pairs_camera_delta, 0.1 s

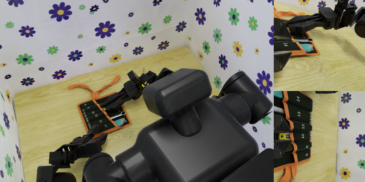R -141 73 1286, -83 54 14, -39 -75 54, 14. L -148 176 1167, 42 -30 86, 28 94 19, 28. Camera 1108, 0 -59 -81

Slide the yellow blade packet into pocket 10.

R: position x=+0 y=+1 z=+0 rotation rx=-0.4 ry=+0.0 rz=+0.0 grip=+15 | L: position x=+0 y=+0 z=+0 grip=+1
